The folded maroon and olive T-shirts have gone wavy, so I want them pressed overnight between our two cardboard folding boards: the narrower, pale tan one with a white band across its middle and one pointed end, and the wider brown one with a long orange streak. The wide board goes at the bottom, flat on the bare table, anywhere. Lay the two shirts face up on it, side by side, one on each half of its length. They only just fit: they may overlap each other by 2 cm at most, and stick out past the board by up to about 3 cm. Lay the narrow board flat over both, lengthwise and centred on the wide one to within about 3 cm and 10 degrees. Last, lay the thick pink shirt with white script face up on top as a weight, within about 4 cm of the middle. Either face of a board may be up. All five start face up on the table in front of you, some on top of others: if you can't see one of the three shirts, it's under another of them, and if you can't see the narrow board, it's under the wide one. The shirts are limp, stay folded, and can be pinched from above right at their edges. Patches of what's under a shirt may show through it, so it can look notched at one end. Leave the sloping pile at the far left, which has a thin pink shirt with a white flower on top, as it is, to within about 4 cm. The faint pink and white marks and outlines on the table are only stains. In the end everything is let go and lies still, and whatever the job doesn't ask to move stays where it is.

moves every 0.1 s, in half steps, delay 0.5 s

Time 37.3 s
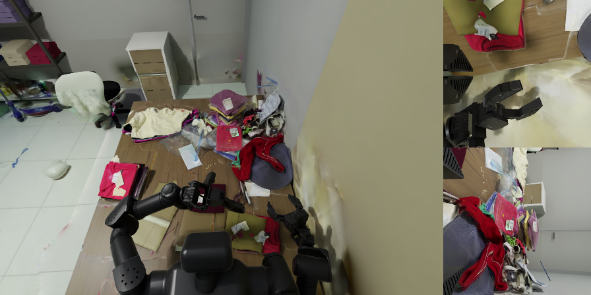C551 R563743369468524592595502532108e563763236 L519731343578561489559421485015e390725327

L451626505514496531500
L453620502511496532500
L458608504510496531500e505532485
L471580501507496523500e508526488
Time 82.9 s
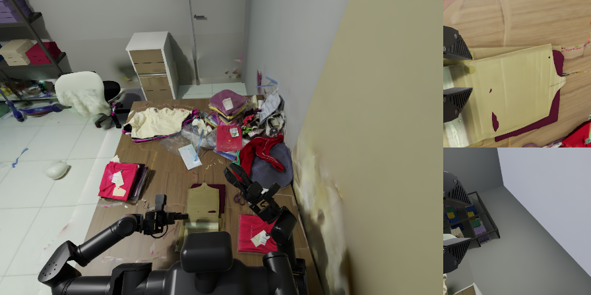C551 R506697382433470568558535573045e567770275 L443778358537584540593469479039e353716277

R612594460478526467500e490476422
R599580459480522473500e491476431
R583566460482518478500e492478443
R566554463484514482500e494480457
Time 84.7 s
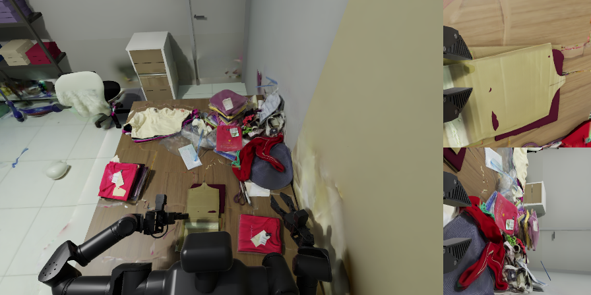C551 R563743369469524592595502532045e564763236 L444777358538583540592468479039e353717278

L654478502483500476500e569550602
L663482484481506484500e581534614
L661490464480512495500e591514621
L649504447480516506500e600492621
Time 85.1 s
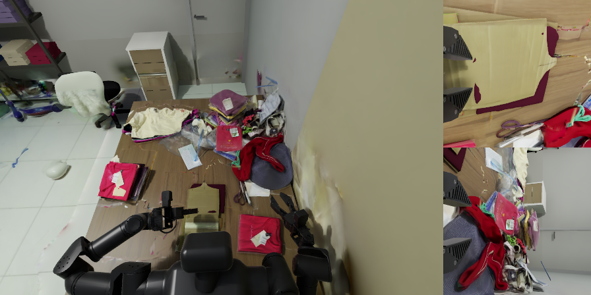C551 R563743369469524592595502532045e564763236 L460774363549577540586451488039e358727285

L630520436483518516500e605470614
L601536433490516526500e604454603
L569548433494514535500e602442588
L540556444499512539500e594436572
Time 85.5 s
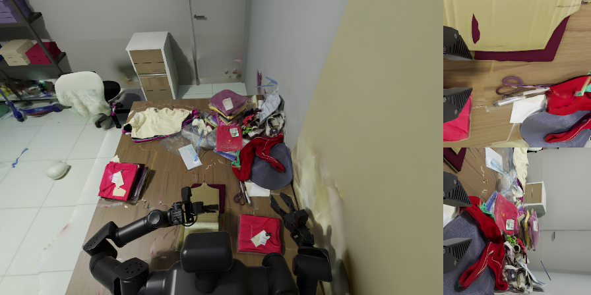C551 R563743369469524592595502532045e564763236 L491770362561574530578438495039e372736305

L516556461504510537500e583436553
L498550477506506534500e568444539
L487540490507502528500e551456524
L488524497505502518500e531472515
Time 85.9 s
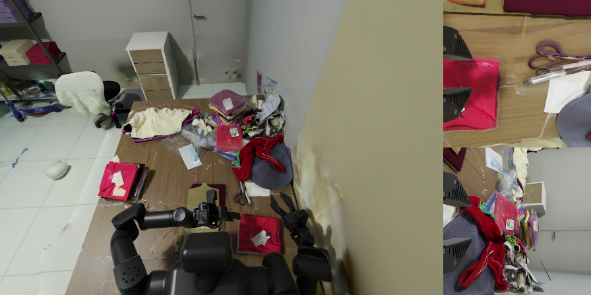C551 R563743369469524592595502532045e564763236 L515774349553583515585447493039e392731326

L494512499501500507500e511488505
L496504503
hold
hold
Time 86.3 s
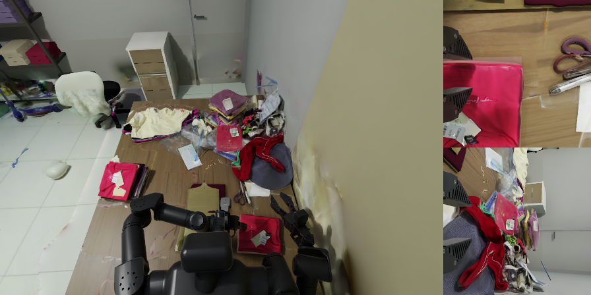C551 R563743369469524592595502532045e564763236 L519784342533593514594469488039e408720337

hold
L500506500
L503512499
L503512499501500503500
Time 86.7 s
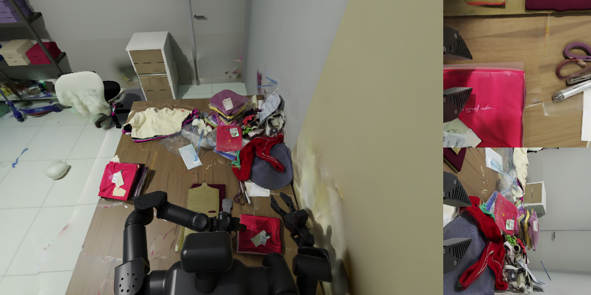C551 R563743369469524592595502532045e564763236 L517786341528595516596474487039e411717338

L503512499
L502512501
L500514500
L501514498
L500514500
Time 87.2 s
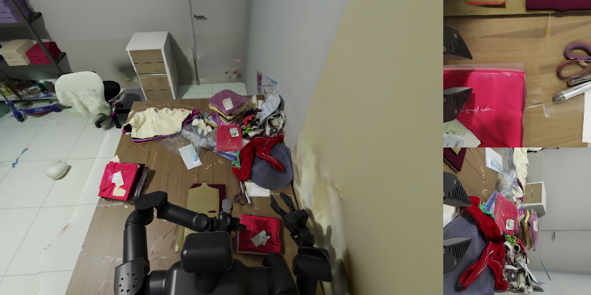C551 R563743369469524592595502532045e564763236 L518788341528595516596474487039e411718338

L502512501
L502514501
L503514499
L500500500
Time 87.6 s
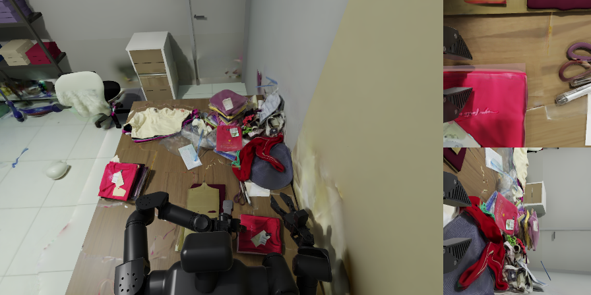C551 R563743369469524592595502532045e564763236 L518790341527595516596475487039e412718338

L500500500
hold
hold
L500502500500500500461
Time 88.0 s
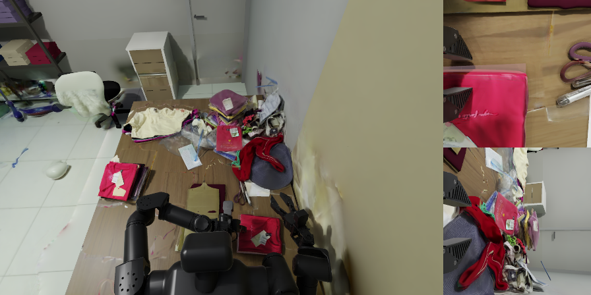C551 R563743369469524592595502532045e564763236 L518792341527595516596474487039e412719338

L500502500500500500461
L496504500502500501470
L494508499499500502485
L495508497499500502487
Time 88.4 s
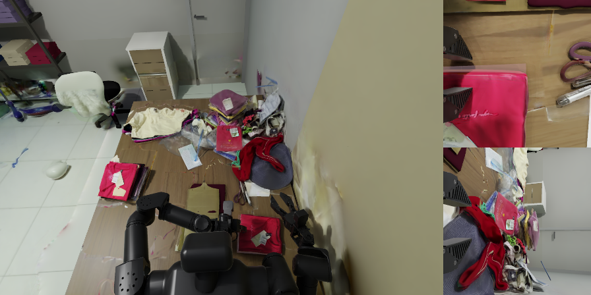C551 R563743369469524592595502532045e564763236 L518792341527595516596474487039e412719338

L495508497499500502488
L495508497499500502489
L495508497
L496508498
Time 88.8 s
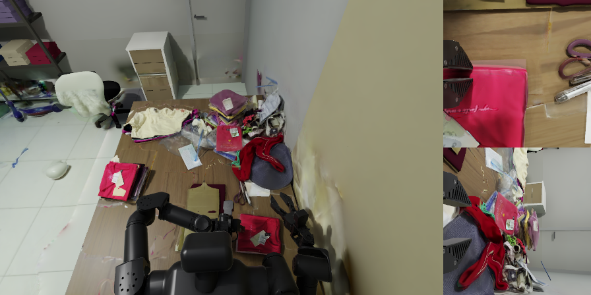C551 R563743369469524592595502532045e564763236 L519791342528594517595474486013e413719338

L496508498
L496492500498500499490
L497478501498500495490
L501440503497500483490
L508406502497500470490
L510382507497500463490
L511374505497500463490
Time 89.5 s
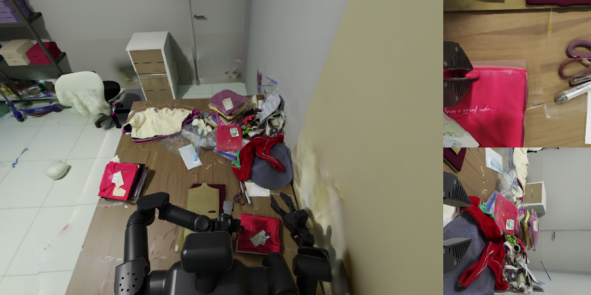C551 R563743369469524592595502532045e564763236 L519791342528594517596474486011e412719338

L512368508497500463490
L510368507497500463490
L509368509498500462490
L509368509498500462490
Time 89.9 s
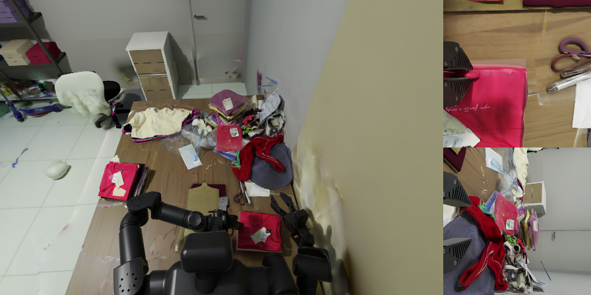C551 R563743369469524592595502532045e564763236 L518779342540590514591461488011e404717336

L511366505498502462490e468516478
L506372505497500463491e476524480
L504420506498500477491
L503468499502500492491
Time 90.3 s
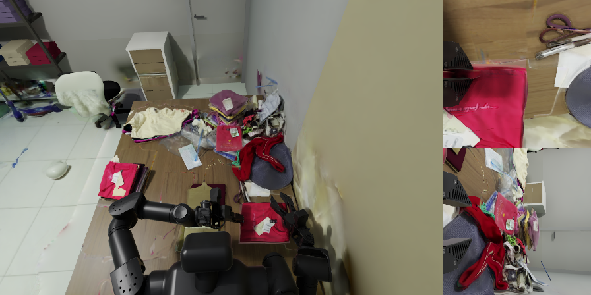C551 R563743369469524592595502532045e564763236 L520754343561578511579439491011e392714332

L501496498
L501496498
L503496499
L503496499
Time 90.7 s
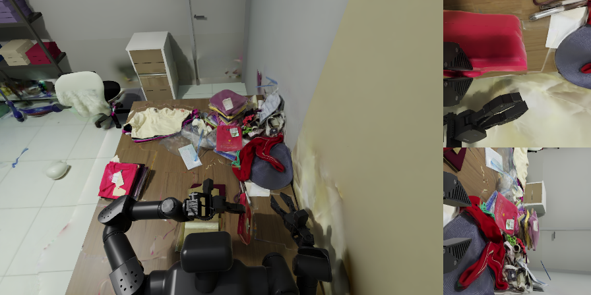C551 R563743369469524592595502532045e564763236 L521731345578562509562422492010e386716328

L503496499
hold
hold
hold
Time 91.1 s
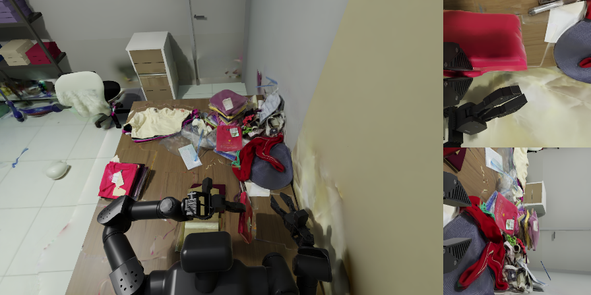C551 R563743369469524592595502532045e564763236 L521729345579561509561421492009e385716328

hold
hold
hold
hold
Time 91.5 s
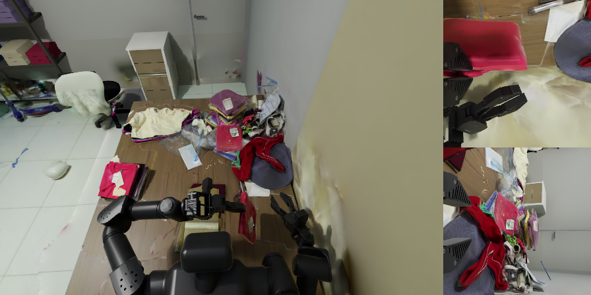C551 R563743369469524592595502532045e564763236 L521729345579560510561421492009e386716328

hold
hold
L473500520500498496491
L444502542499496493491
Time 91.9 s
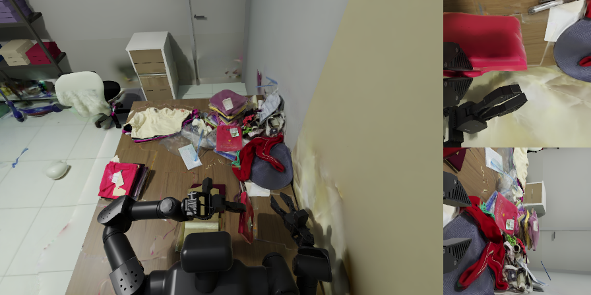C551 R563743369469524592595502532045e564763236 L521729345579560510561421492009e385716328

L428506559496494494491
L430504558497494492491e452522453
L430504558497492492491e458524453
L430506558497492492491
L428516548497494496491
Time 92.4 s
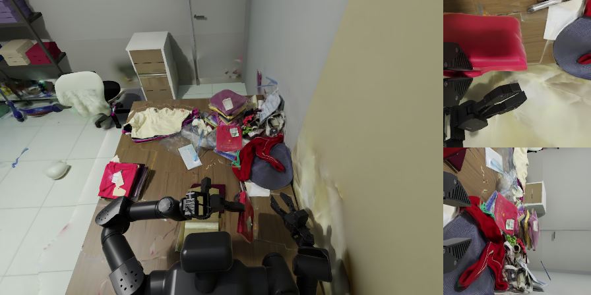C551 R563743369469524592595502532045e564763236 L519728346581558510559420491009e383716325

L428528539498496504491
L430542522498496513491
L430548513499498517491
L414544508500500524491
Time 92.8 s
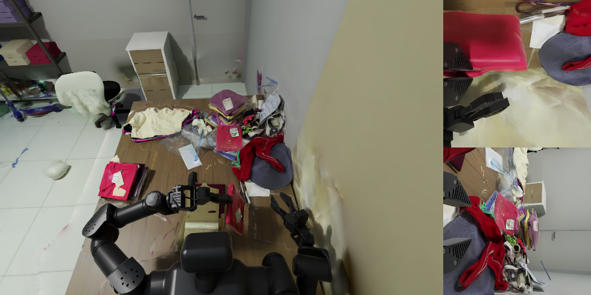C551 R563743369469524592595502532045e564763236 L505728357583554512555416494009e373719316

L396536513501498529491
L389528514502498532491
L390528512501498531491
L395544512501498529491
